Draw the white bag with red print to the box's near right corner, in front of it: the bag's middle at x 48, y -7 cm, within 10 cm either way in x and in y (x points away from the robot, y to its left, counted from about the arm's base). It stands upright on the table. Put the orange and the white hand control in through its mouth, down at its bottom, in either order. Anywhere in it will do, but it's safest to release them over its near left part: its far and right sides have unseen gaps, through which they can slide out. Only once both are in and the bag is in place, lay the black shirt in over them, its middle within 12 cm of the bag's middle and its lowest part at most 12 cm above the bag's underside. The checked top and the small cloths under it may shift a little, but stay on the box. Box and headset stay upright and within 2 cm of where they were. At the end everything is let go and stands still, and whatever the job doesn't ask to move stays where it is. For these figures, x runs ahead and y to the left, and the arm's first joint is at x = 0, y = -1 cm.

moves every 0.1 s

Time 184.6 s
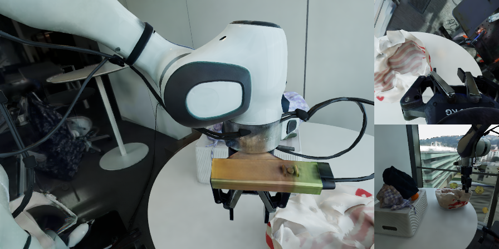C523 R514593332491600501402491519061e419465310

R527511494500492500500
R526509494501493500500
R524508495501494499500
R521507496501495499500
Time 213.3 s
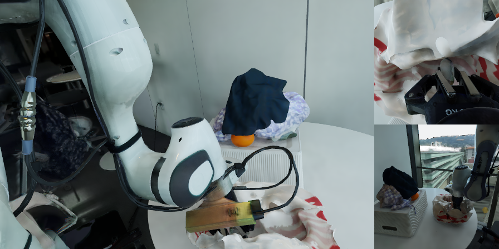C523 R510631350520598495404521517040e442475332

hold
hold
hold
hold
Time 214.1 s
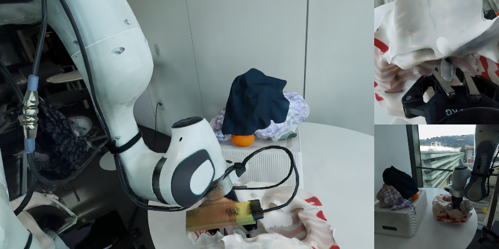C523 R510631350521598495404522519057e442475333

R499500499500500500505
hold
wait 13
R496480500
R491460501
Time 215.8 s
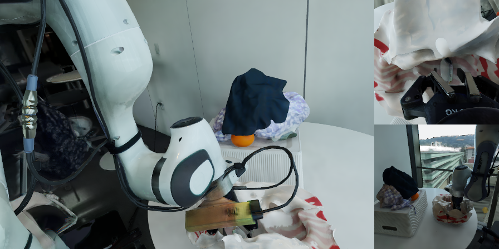C523 R510630350521598495404522519060e440474331

R486440502
R480424502
R476416502
R472415502
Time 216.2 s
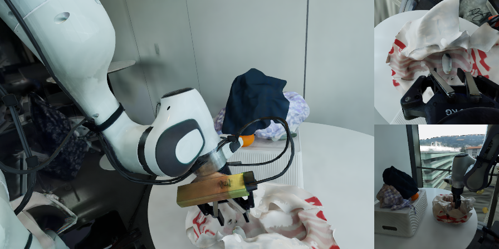C523 R509612351522597494405523519060e426467319

R475421513505500502528
R479427524509501502528
R489450535512501503526
R498471541514501503517
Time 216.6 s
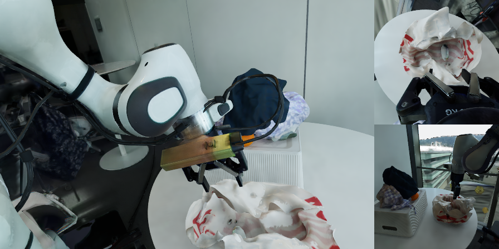C523 R506592359523597503405522523084e410465305

R505488543514501504508
R513498544513502504500
R520502546514502503500
R525505547513502502500
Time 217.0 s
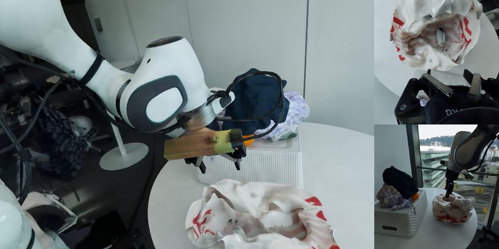C523 R507590371520596518405515529088e413465307

R527507548513502501500
R528507549513501501500
R528507549512501500500
R529506549512501500500
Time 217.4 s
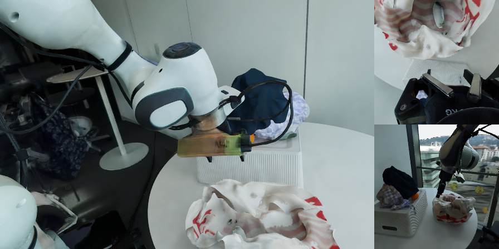C523 R513592385519593532406508534088e420466316

R529506550512501500500
R528505548512501499500
R523504538508500499500
R518504536507499500500
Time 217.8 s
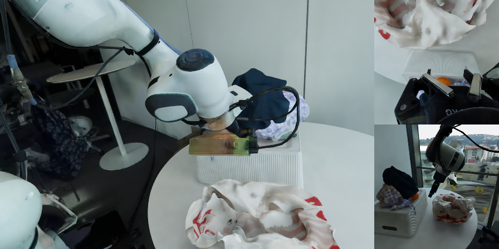C523 R520593394522589541407505538088e424468329

R514503535508499501500
R511502534508499501500
R510502531508499501500
R509502528507498501500
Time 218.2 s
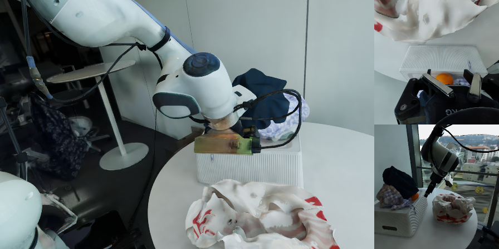C523 R523594401522586546408503539088e426470335

R507502525506498501500
R507501523506498501500
R505501523506498501500
R505500523506498501500
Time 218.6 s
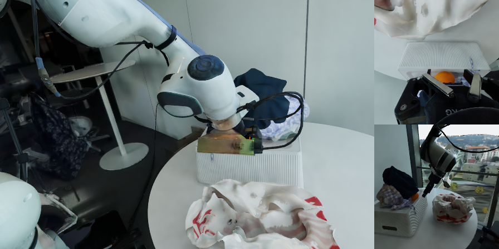C523 R525594404522585549408501539088e427471337

R505500522506498501500
R503500520505498501500
R502500517504498500500
R501500515503498500500
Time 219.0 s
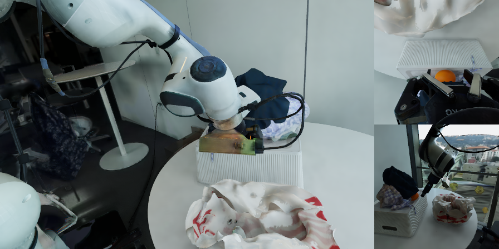C523 R525594405522584550408500540088e428472339

R500500514503498500500
R500500514503498500500
R500500513503498500500
R501500511503498501500
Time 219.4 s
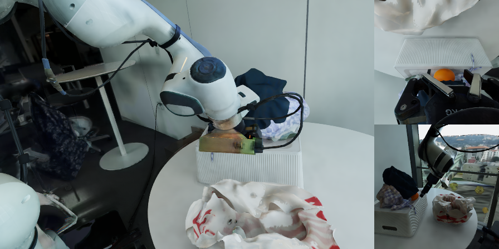C523 R525594408522583552408500539088e428472340

R501500507
R501500503
hold
hold
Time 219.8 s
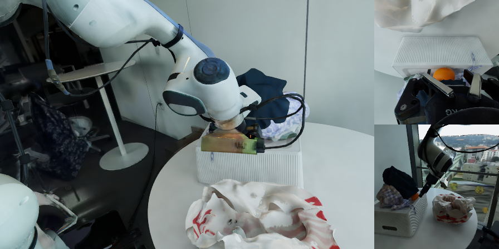C523 R526594409521582553407499538088e429473340

hold
hold
R504508511
R507514520
R511519525
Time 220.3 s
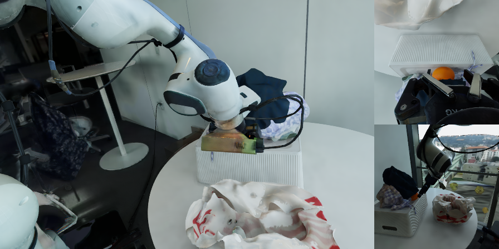C523 R526595412520582554407498538088e430474342

R513518525
R514514523
R513509520
R512505517
